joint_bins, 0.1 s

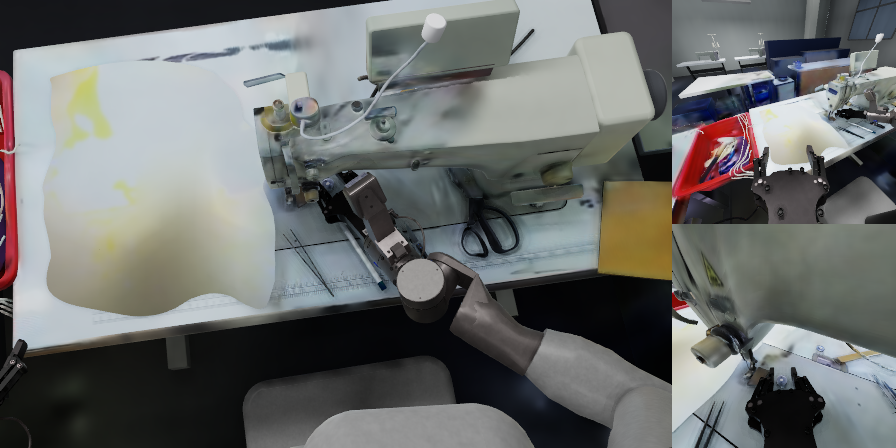R joints 13 28 -54 -97 32 11 -25, 484 -5 28, 84 42 -34, 45 -89 0, 31. L joints 50 16 -70 -123 -39 20 -66, 260 440 240, 89 -36 -27, -37 -93 -1, 70. Camera 110 39 1057, 28 -4 -96, -15 -99 0

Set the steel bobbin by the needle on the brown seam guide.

129 129 128 129 128 125 132 110 128 128 128 128 128 128 128 255
